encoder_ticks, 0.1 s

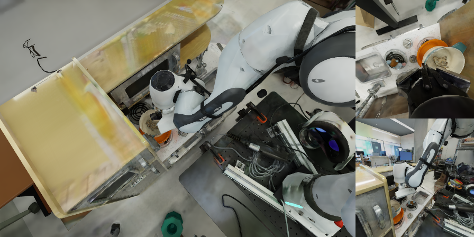R joints -9 48 25 -111 -44 153 61, 567 195 148, 3 2 -100, 23 97 3, 5. Camera 306 333 973, 25 -20 -95, -63 -78 0
1950,2599,2332,782,1552,3785,2747,5

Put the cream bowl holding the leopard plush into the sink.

1943,2590,2341,773,1564,3774,2733,0
